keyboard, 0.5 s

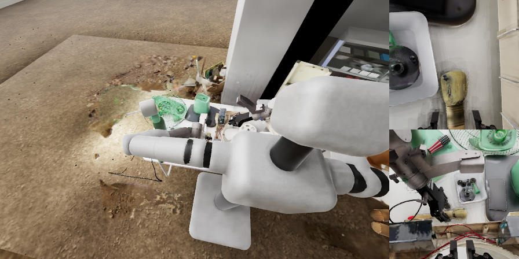R 209 656 481, -68 71 19, 27 0 96, 11. L 90 871 486, 35 89 30, 93 -28 -26, 40. Camera 891, 0 84 55, 100 0 0

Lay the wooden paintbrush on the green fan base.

R> x1 L> d2 r1 w2 i1
